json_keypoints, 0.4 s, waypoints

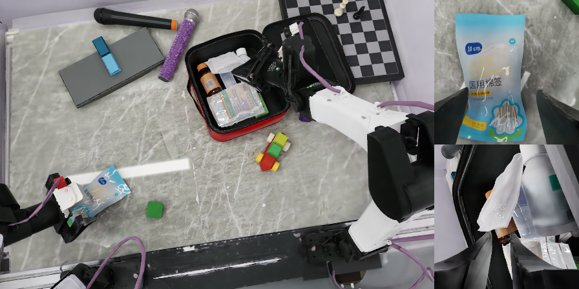R 474 -112 86, 67 51 -54, -23 -55 -80, 24. L 191 327 51, 28 -63 -72, -89 -46 6, 84. Camera 146 -5 767, 20 -2 -98, -14 -99 -1
{"right": {"points": [393.1, -172.7, 150.6, 478.7, -99.6, 103.5, 468.4, -124.0, 67.9]}, "left": {"points": [156.7, 403.1, 137.5, 144.5, 303.2, 54.1, 236.7, 350.7, 48.3]}}

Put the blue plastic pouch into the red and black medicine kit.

{"right": {"points": [371.5, -186.6, 214.2, 464.8, -116.6, 176.3, 453.0, -141.6, 134.3]}, "left": {"points": [161.4, 406.9, 108.3, 152.8, 309.1, 21.6, 245.9, 357.5, 21.3]}}
